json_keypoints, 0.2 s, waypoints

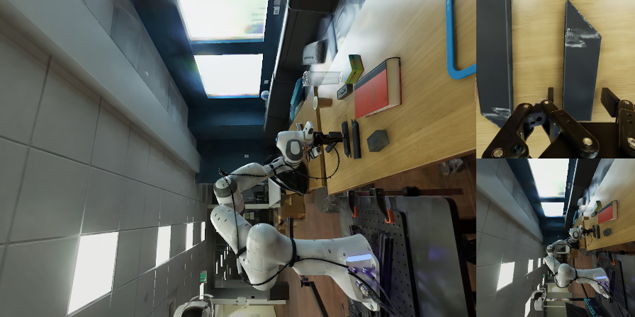R 501 346 18, 0 0 -100, -4 100 0, 66. Camera 193 -828 516, 18 98 4, 0 4 -100
{"arm": {"points": [501.5, 345.3, 138.1, 503.2, 302.8, 17.9, 499.7, 388.9, 18.3]}}

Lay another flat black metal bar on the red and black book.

{"arm": {"points": [501.4, 345.6, 138.0, 503.2, 303.1, 17.8, 499.6, 389.4, 18.2]}}
